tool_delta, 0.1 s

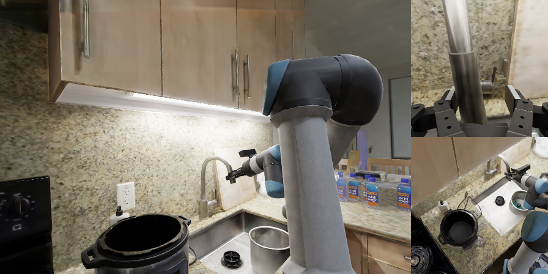R 131 196 915, -55 45 71, 79 0 61, 53. Camera 599, 0 0 100, 100 2 0

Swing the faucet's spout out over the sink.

R517583529523501489500
